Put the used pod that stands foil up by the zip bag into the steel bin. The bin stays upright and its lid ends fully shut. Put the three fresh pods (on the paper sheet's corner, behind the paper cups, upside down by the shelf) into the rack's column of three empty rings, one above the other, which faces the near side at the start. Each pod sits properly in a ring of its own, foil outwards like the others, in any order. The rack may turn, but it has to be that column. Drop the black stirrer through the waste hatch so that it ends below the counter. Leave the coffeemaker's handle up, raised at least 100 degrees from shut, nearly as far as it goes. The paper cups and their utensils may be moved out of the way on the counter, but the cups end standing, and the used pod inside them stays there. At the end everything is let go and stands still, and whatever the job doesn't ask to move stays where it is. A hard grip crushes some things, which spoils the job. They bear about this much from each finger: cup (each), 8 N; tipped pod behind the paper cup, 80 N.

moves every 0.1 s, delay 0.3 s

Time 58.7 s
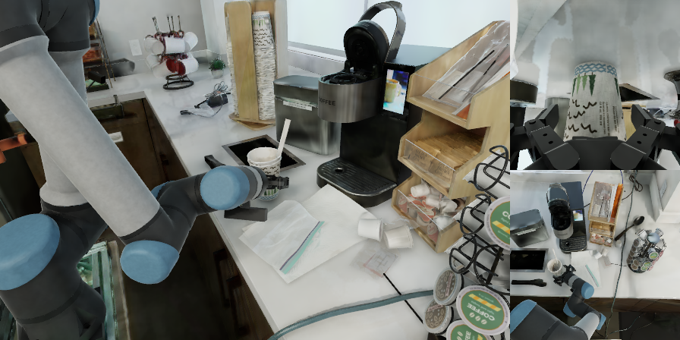C530 R495608429522547586403500524085

R497499494
R497500495
R498500496
R496497493
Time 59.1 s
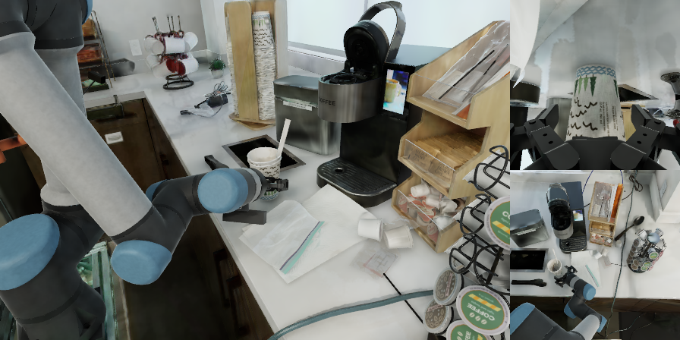C530 R495608426522547586403500524085

R496493490
R495491488
R497495493
R498498498
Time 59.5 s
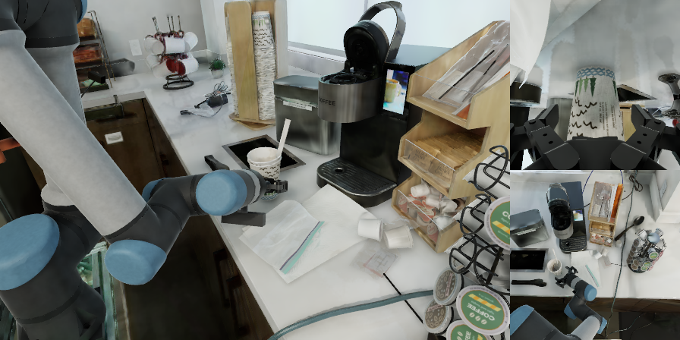C530 R494607424522547586403500524085

hold
hold
hold
hold
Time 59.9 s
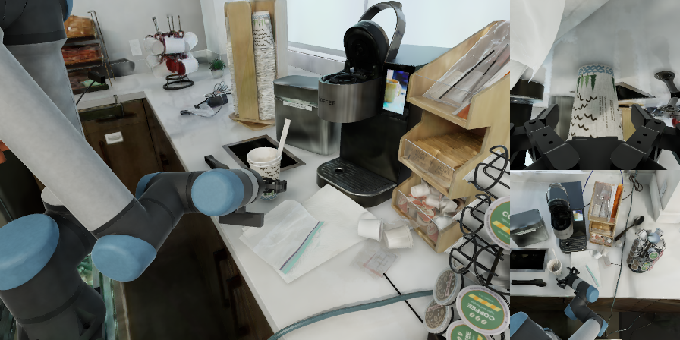C530 R493606421522547586403500524085

R502501499500500502500
R511502496498502506500
R524503491495504511500
R537504486493507517500
R548504482491510521500
R555502478489514524500
R559499476487516526500
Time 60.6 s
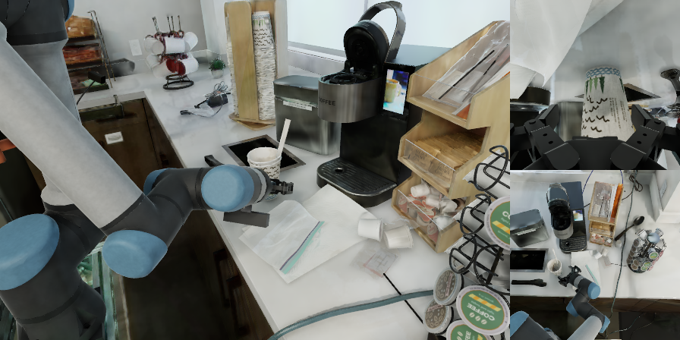C530 R499606419520552583404493528085

R560496475487518526500
R559492475486520525500
R556488474485521523500
R552484475485522522500
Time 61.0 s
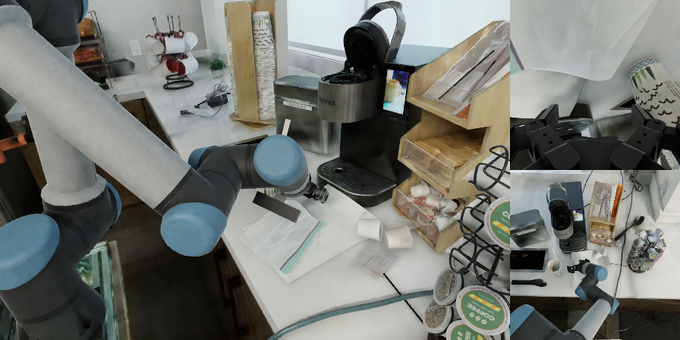C530 R519607411515568571416471546085

R546483477486521519500
R539483480487519515500
R531484484489516512500
R523487488491513509500
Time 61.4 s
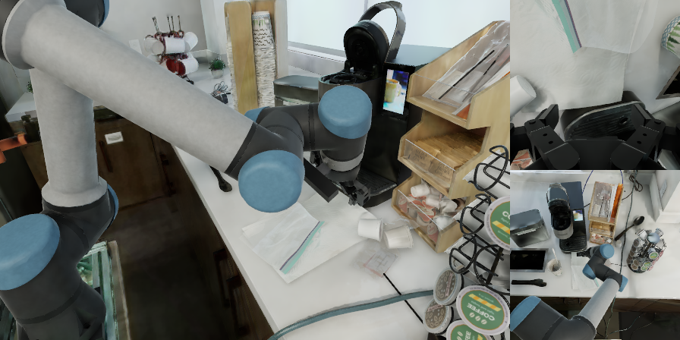C530 R539602402510584554443461572085

R514492493495508505500
R506497497497503502500
hold
hold
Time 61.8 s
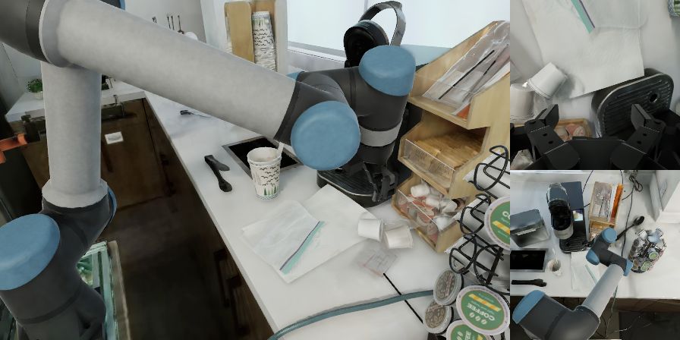C530 R550596397507591540464465586085

hold
hold
hold
hold
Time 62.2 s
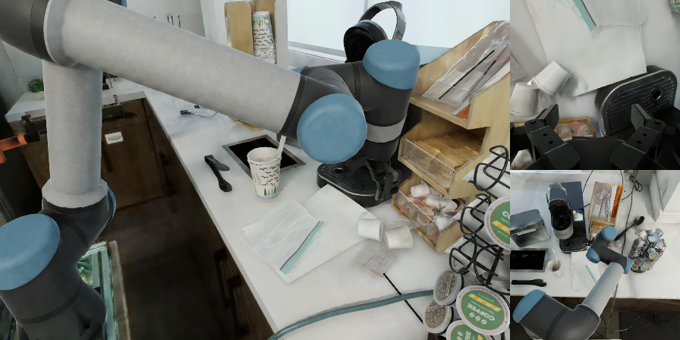C530 R551596396507592539465466587085

hold
R503504496499503501500
R510513485494509505500
R520523470489518509500
R527530458484524511500
R528532455483526510500
R524528460484523508500
R517519472489516505500
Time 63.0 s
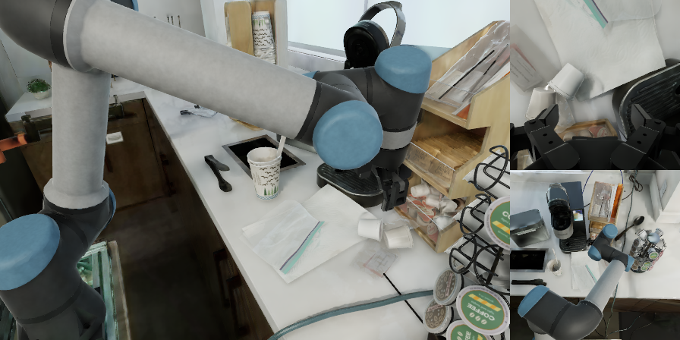C530 R555601390505596529480472594085

R508509486495508502500
R502502496
hold
hold
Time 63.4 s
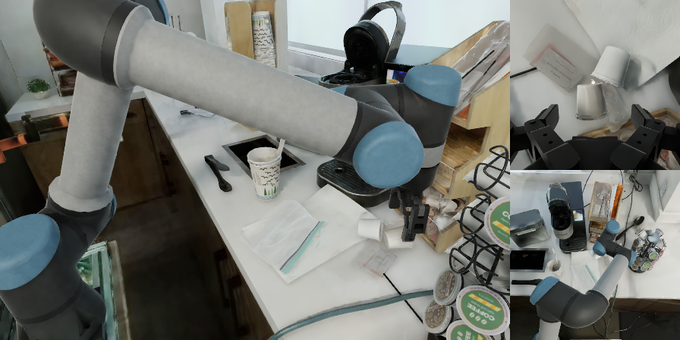C530 R563610377501599511507489599085

hold
R499505499500498500473
R498510499500496500473
R497514499500495500476
R498510499500497500490
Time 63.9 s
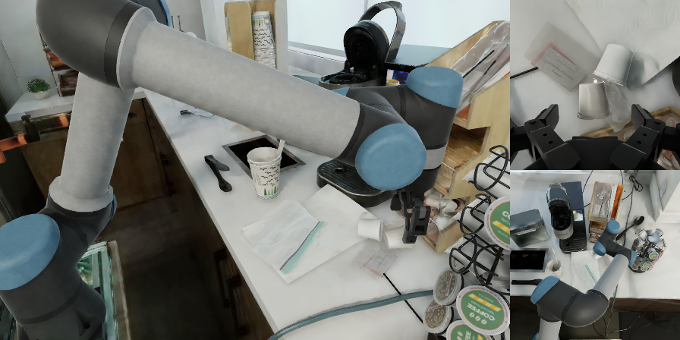C530 R563611377501599511508489599083

R499510500
R500510500
R499512500
R499511500
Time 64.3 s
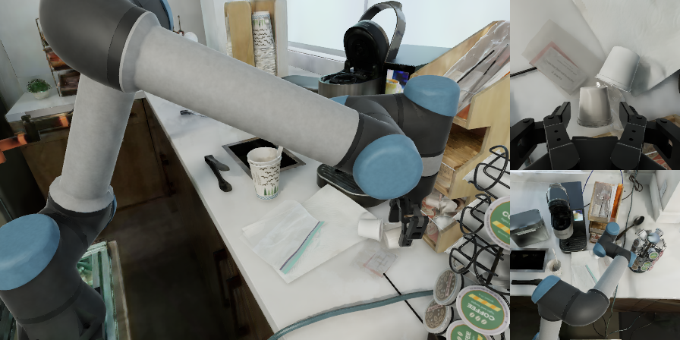C530 R563614377501599511503489599058

R499511501
R499510501
R499507501500500501460
R499503500500500501460
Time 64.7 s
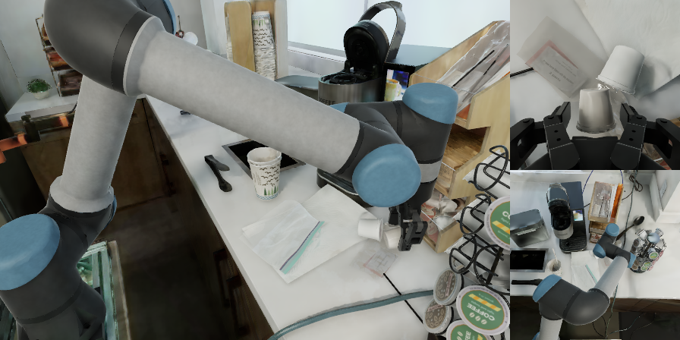C530 R563617377501599511503489599058

R499502500500500500460
R499502500500500500460
R499502501500500500467
R499502501500500501467
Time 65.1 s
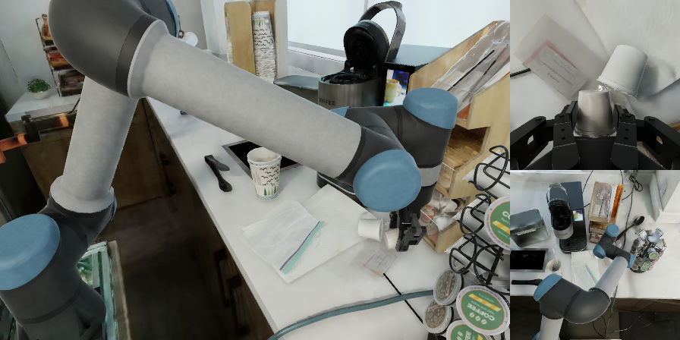C530 R563619377500599511504489599037

R498497498500500501467
R498491495
R498486493
R499486493
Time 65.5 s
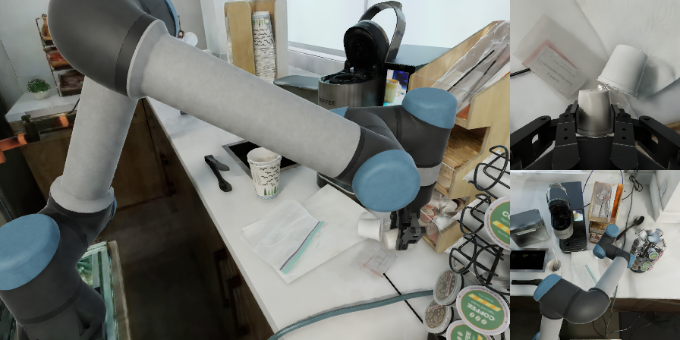C530 R563619377501599511504489599033

R500490495
R501494497
R501496498
R501496499
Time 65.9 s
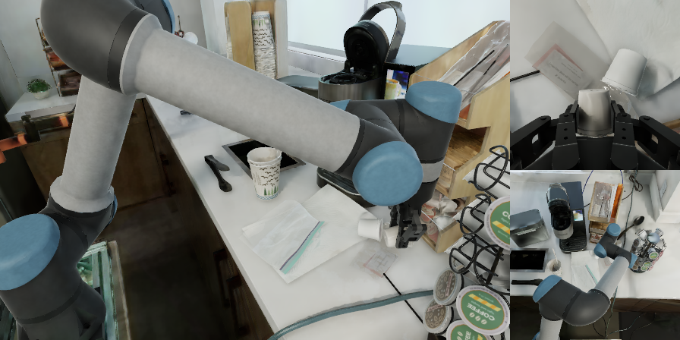C530 R562615375499599511504489599033

R501496499
R501497499
hold
hold
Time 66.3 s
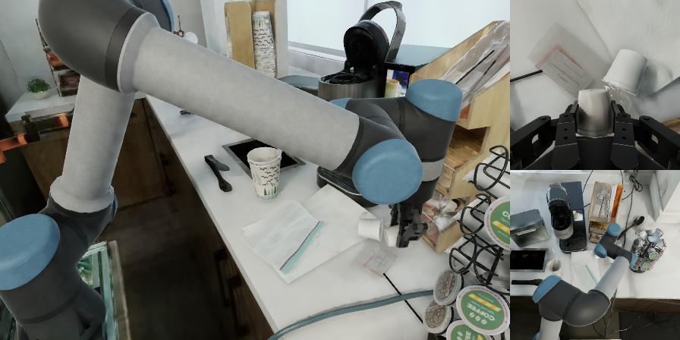C530 R562615375499599511504489599033

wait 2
R500500498500508500490
R500500497500516500490
R500500496501522501490
R500500496501522501490
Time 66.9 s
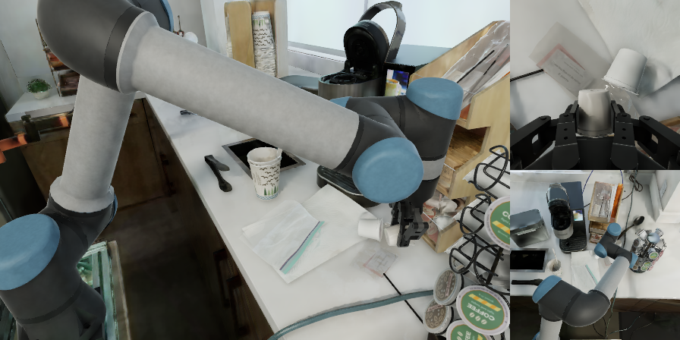C530 R562614375500599511504489599033

R500501495501522502490
R500501495501523502490
R499501495501523502490
R499502496501523501490
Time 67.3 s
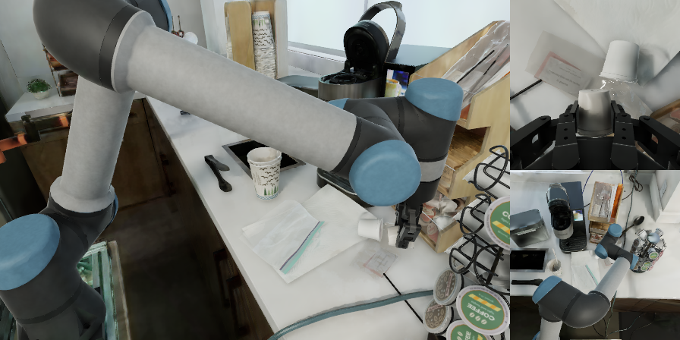C530 R562614373502599511529489595033

R499502496501522501490
R500502496501522501490
R500501496501522502490
R499501496501523502490
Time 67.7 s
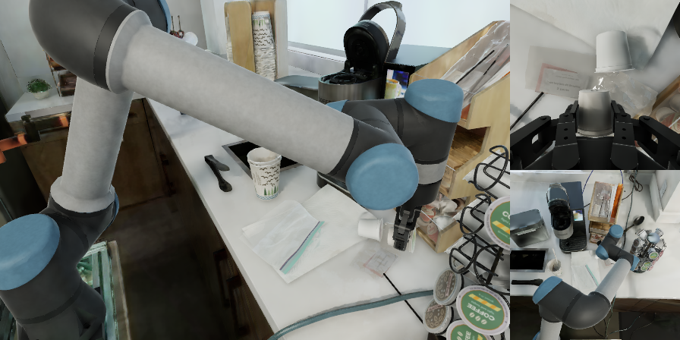C530 R562614371503599511555489583033

R499501496501523502490
R499501495501523501490
R500502495501522501490
R499502495501522501490
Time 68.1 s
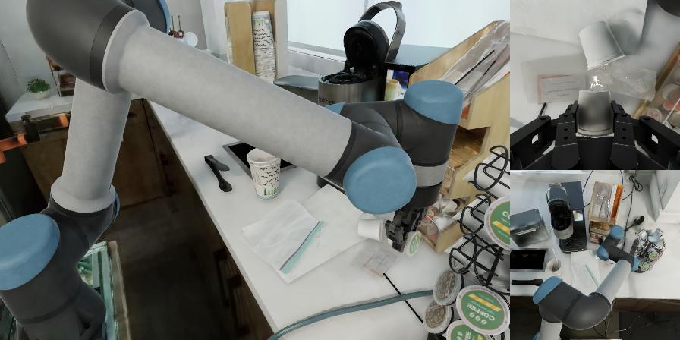C530 R562614370504599511576489564033

R499502496501522502490
R499501496501523502490
R499501495501523502490
R500501495501523501490
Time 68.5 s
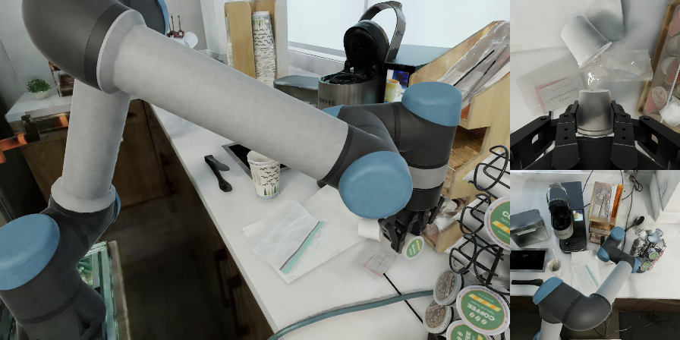C530 R563614368506599511591490540033

R499502495501522501490
R499502496501522501490
R499502495501522502490
R499502495501523502490
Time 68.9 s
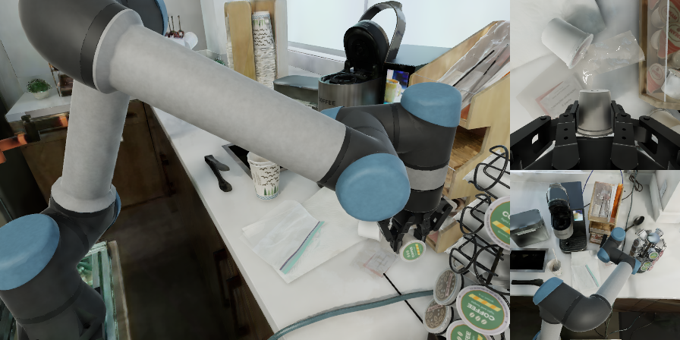C530 R563614366507599510599492512033

R499502495501523502490
R499502496501523501490
R500501496501522501490
R499501495501522501490
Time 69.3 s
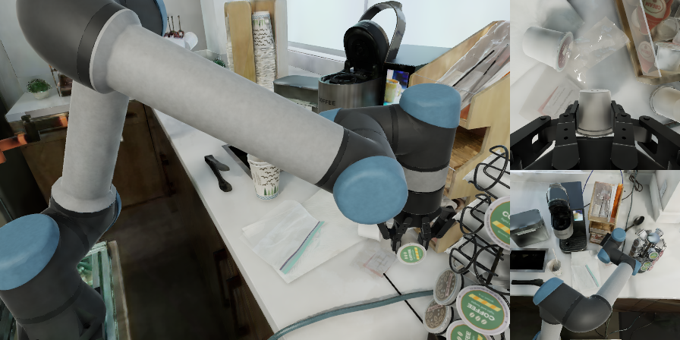C530 R563614365508599509599493487033

R499502495501523502490
R499502495501523502490
R500502496501523502490
R500502495501522501490
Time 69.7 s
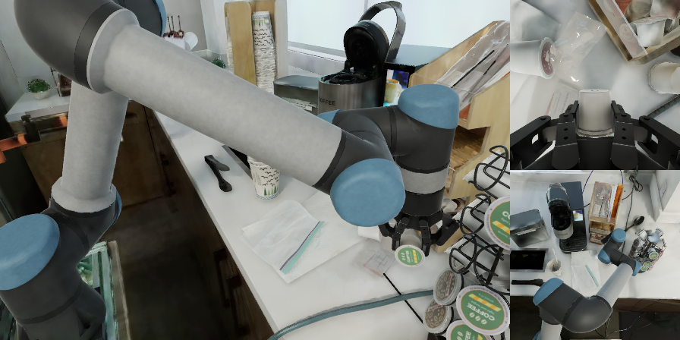C530 R563614363509599508590495457033

R500502495501522501490
R500502495501521501490
R499503496501521502490
R499504496500520502490
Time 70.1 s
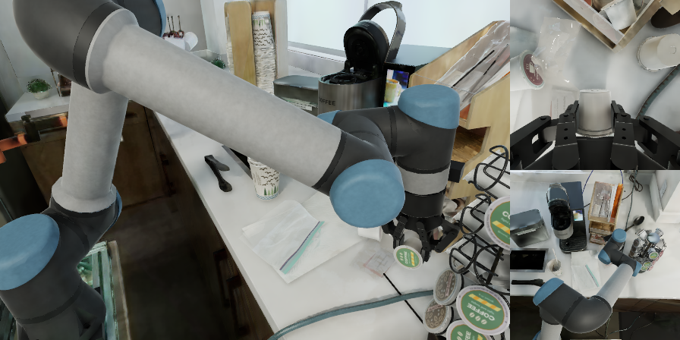C530 R563614361509599506574497433033

R500505496500519502490
R500506496501517501490
R500510498501511501490
R500514499501505501490
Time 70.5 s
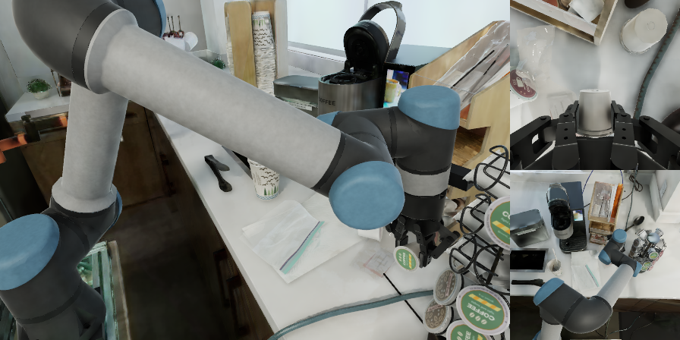C530 R562614360509599505554499416033

R500513500
R499508501500501500524
R499505501500501500524
R499504501500501500524
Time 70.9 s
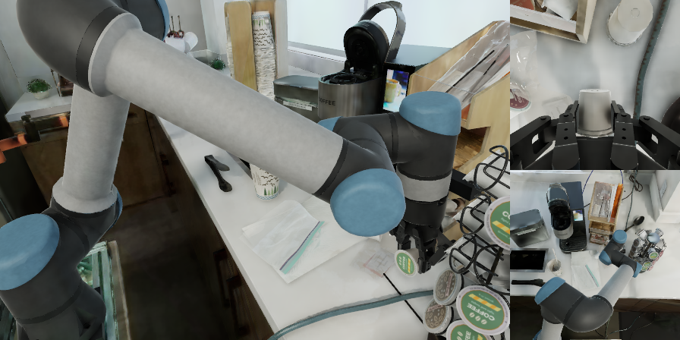C530 R563616359509600504543500410033

R499504501500500501517
R496502500502499497505
R494501499503499493500
R493498498504499491500
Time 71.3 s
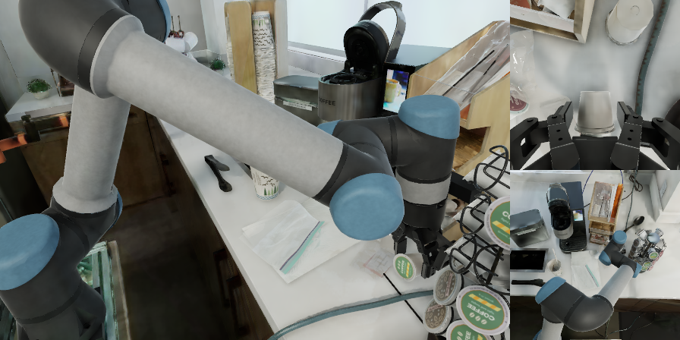C530 R563617359509600504542500409055

R494498497504500492500
R495497497504500493500
R495497497503500493500
R496497498503500494500
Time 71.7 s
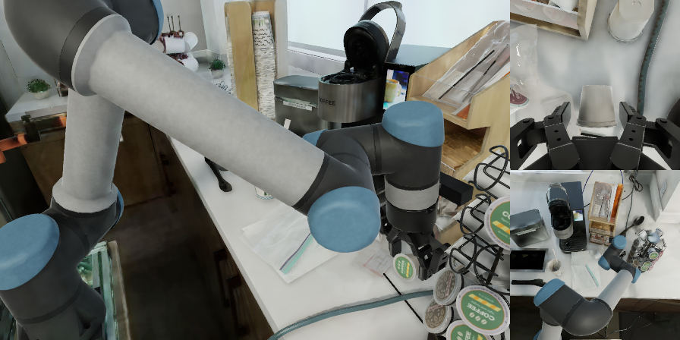C530 R561617358516598508543500410057

R495497498502500495500
R496498498503500495500
R496498498502500495500
R497498498502500495500
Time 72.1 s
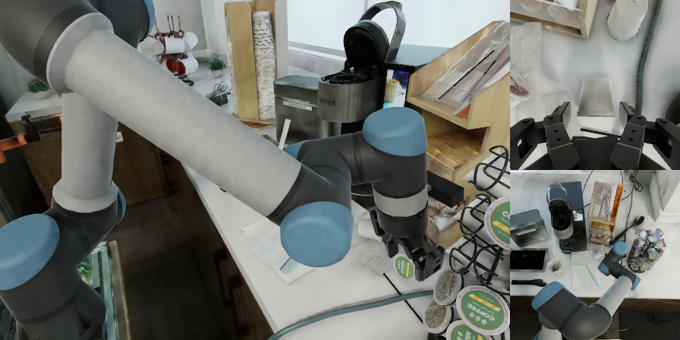C530 R559617357524596512543500410057

R497497499502500496500
R497498499502500497500
R498498499501500497500
R498499499501500497500
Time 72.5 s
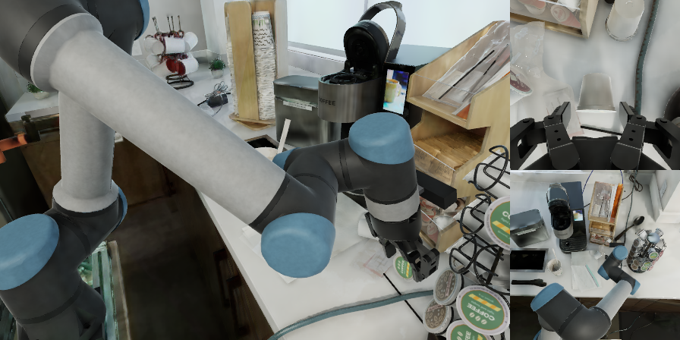C530 R558616357530594514543500410057

R498498499501499497500
R497498499502499497500
R497498498501500497500
R497499498502500497500
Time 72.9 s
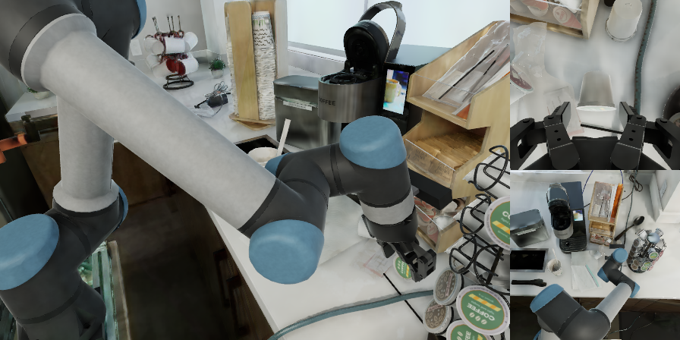C530 R557616357533593516544500410057

R498498499501500497500
R498498499502500497500
R498498499501500497500
R497499499502500497500
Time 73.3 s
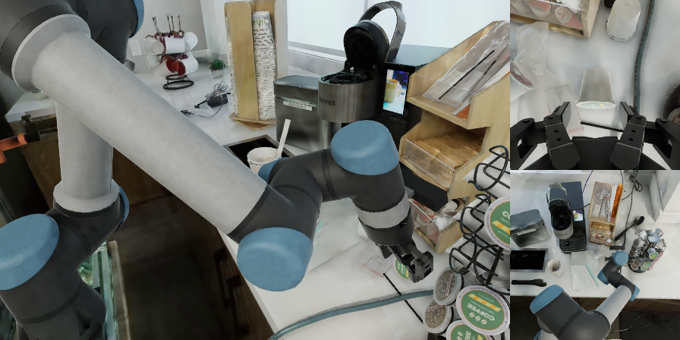C530 R556615356536592518544500410057

R498499499
hold
hold
hold
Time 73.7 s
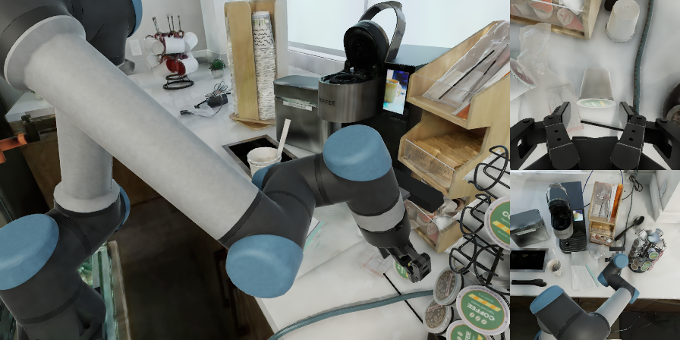C530 R556615356539590520544500410057

hold
R501503501500501499500
R503506501
R503509501500502499500
R503509502
R502508502
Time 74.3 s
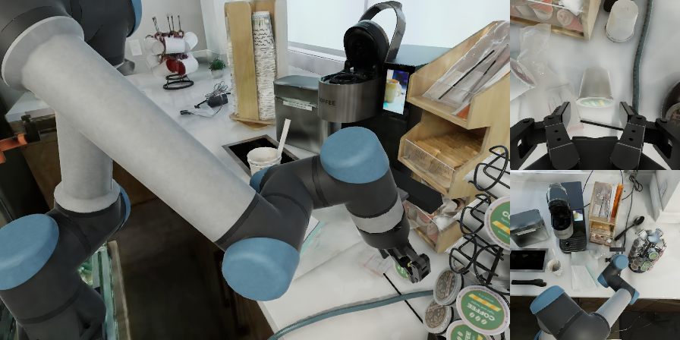C530 R556615356540589520544500410057

R502505502500501500460
R501503501500501500460
R500502501500500500460
R499503501500500500460
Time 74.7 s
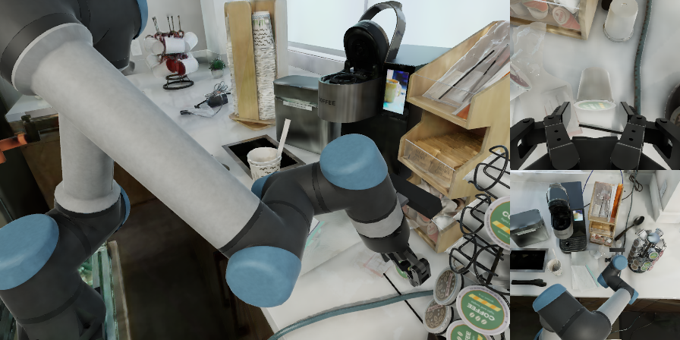C530 R557617356541589519542500409056

R499503501500500501460
R499502501500500501460
R498497501
R496491500
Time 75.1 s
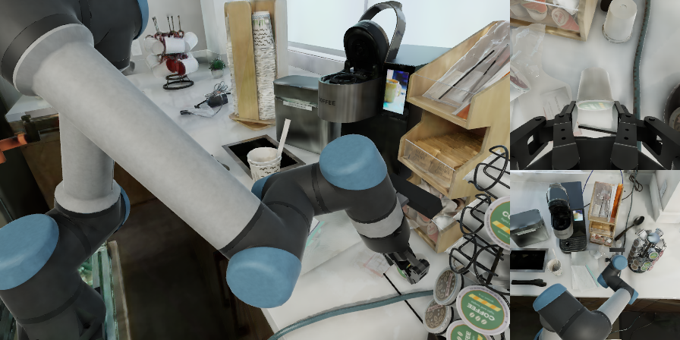C530 R557617356542589519542499409041

R495486499
R496486498
R498491499
R500496500
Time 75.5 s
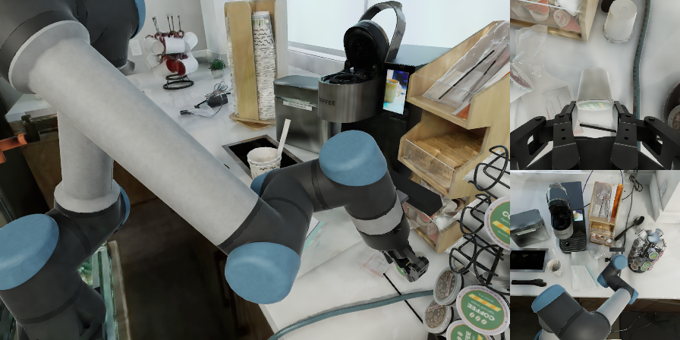C530 R556615356541589519542500409041

hold
hold
hold
hold
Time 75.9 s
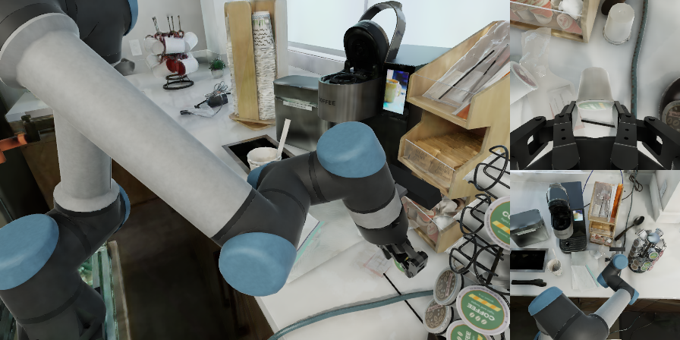C530 R556613356541589519542500409041

R499494497501503500490
R496480489501509502490
R490461479500517505490
R483443471500525507490
R475430466499531507490
R467424465499534506490
R461424467499533506490
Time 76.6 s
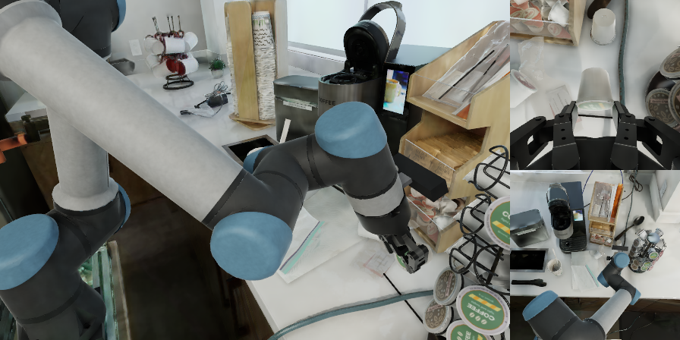C530 R554607352540590516533502406041

R459431473499530504490
R464444479499525503490
R475465487499516501490
R489484493500508501490
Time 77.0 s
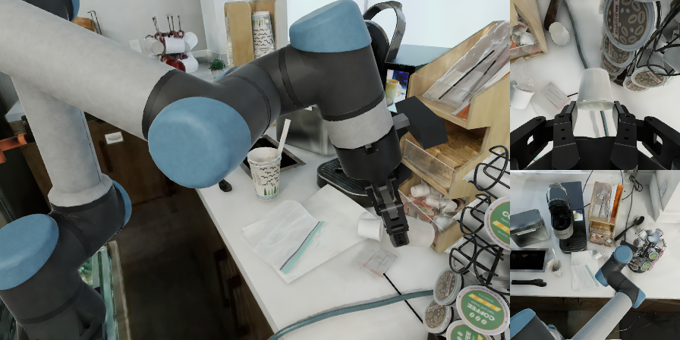C530 R544581341535594499493502400041

R497497498
hold
hold
hold
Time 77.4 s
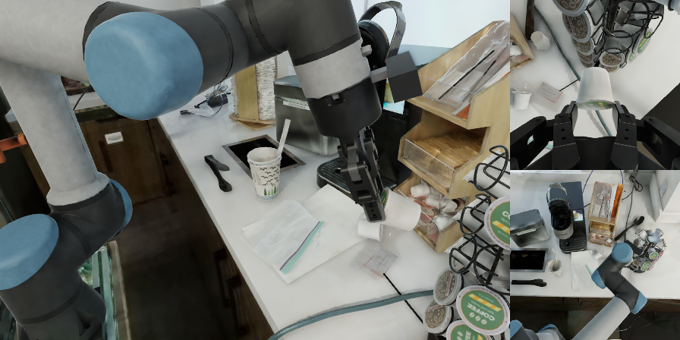C530 R534565335532594491470500405041

hold
R503502495
R507504490
R510505487
R507504491
R507503491
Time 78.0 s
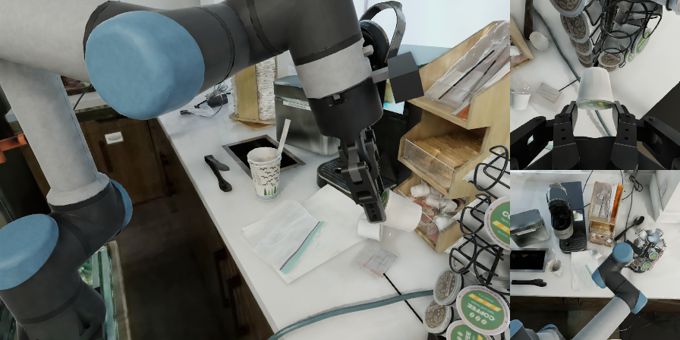C530 R534566334531594490470500405041

R508504490499501500490
R510505487
R507504491
R507503490
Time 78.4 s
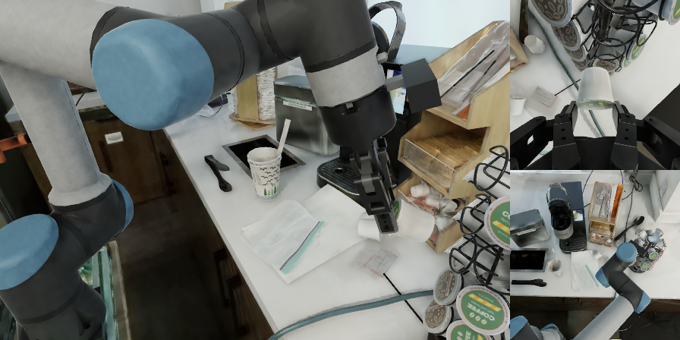C530 R536567331531595490470500405041

R509503489
R511504487
R513505490
R514505492
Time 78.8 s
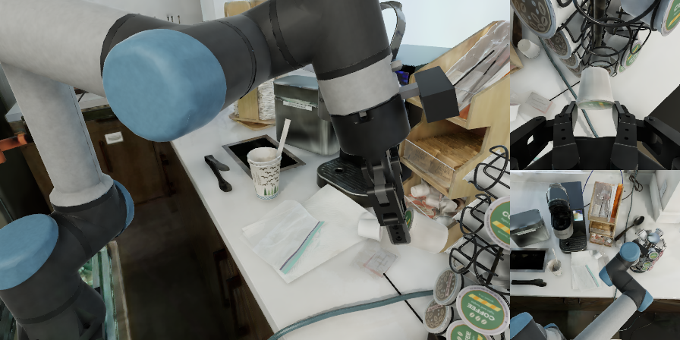C530 R539568327531594489469499405041

R515505494
R515504494
R515505495
R515504495
